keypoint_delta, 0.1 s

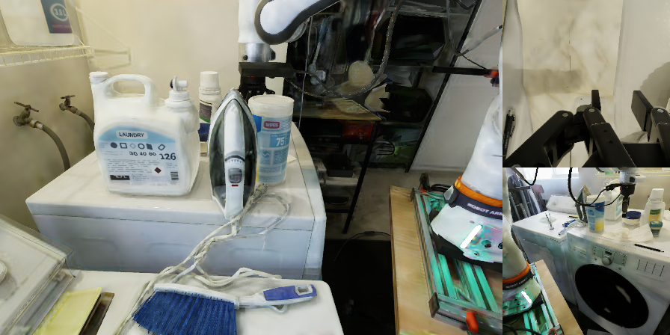R 12 243 760, 1 100 -1, -97 1 -25, 33. Camera 353, 2 48 88, 100 -4 0

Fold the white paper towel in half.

R488553519494500498502499503
